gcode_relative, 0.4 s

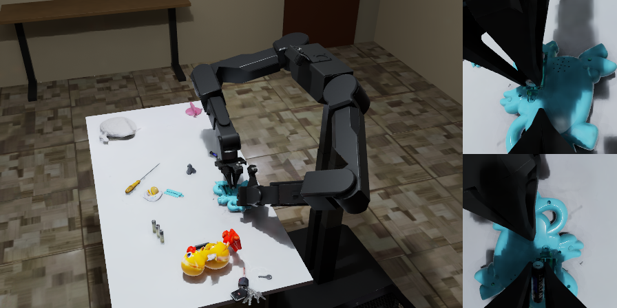R 365 107 60, 1 30 -95, 100 -1 1, 13. L 356 149 38, 27 -79 -55, -94 -10 -32, 0. Camera 857 1492 1202, -27 -78 -56, -94 33 0

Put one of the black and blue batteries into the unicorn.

T1 G91 G1 X-3.5 Y-0.8 Z-11.2 A0.0 B0.0 C0.0 S0.0
T2 G91 G1 X-0.4 Y0.4 Z0.0
